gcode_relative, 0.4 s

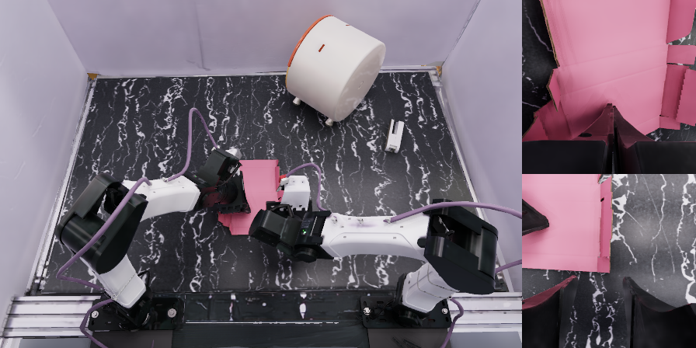R 193 -37 67, 73 6 -69, 4 -100 -5, 52. L 266 60 18, 38 -44 -81, -7 -89 45, 0. Camera -183 21 946, 51 0 -86, -1 -100 0

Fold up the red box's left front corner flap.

T1 G91 G1 X1.5 Y1.7 Z-12.6 A0.0 B-0.3 C-0.3 S53.1
